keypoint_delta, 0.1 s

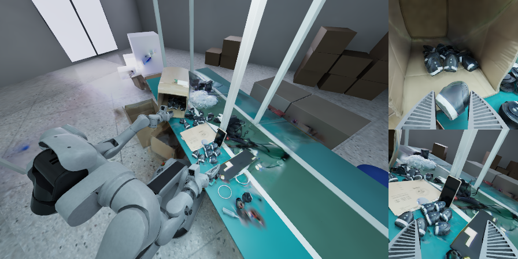R 89 685 361, 45 40 80, 89 -31 -35, 119. L -228 777 935, 17 50 85, 96 12 -27, 62. Camera 871, 1 73 68, 100 -1 0

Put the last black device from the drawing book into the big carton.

L499504511491501505499500499
